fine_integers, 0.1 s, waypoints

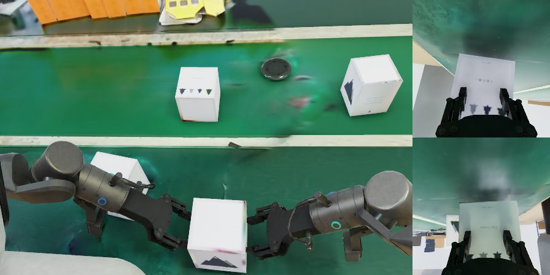R 258 -207 83, 0 75 -66, -100 1 1, 49. L 260 -81 84, -8 -74 -66, 99 -2 -10, 50. Camera 7 -198 703, 60 13 -79, 10 -99 -8
25756,-20722,8310,-17000,17309,7869,4925,25951,-8054,8378,17335,17715,-8799,5020

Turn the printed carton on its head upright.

25199,-19624,8177,-17045,16989,8233,4885,25985,-8428,8484,17313,17568,-8827,4940
